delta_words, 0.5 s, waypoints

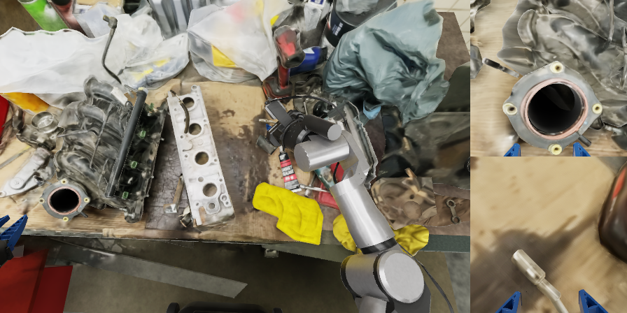R 118 719 390, -31 70 64, 73 -26 63, 35. L -423 492 55, -1 70 71, 100 0 2, 30. Camera 756, 0 94 35, 100 0 0

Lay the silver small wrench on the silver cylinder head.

R left 7 down 11 away 9 tipaway 1 tipleft 1 open 2 L right 0 close 1
